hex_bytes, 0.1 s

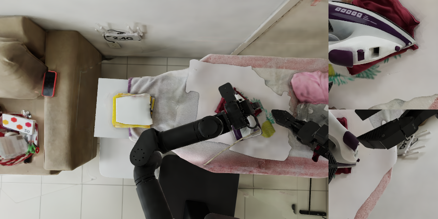R 475 893 19, -56 62 55, 70 0 71, 0. L 364 916 29, 48 88 1, 81 -44 40, 64. Camera 1089, 0 100 4, 100 0 0

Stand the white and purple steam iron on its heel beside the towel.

8167FD80380A802801FFF8008008007FA80A8024C3
